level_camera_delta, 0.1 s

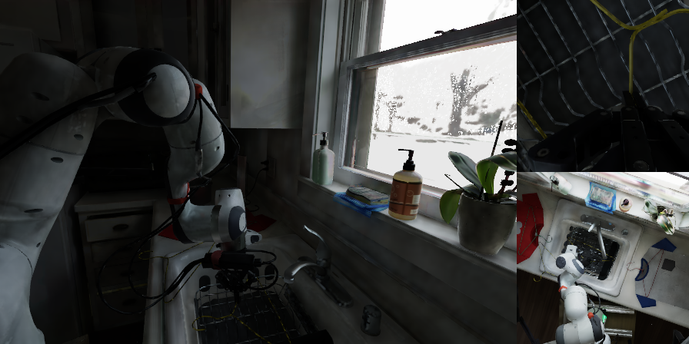R -46 551 670, 11 99 -10, -97 12 20, 4. Camera 517, 1 22 98, 100 -3 0

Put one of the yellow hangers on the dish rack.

R500500500500500500512
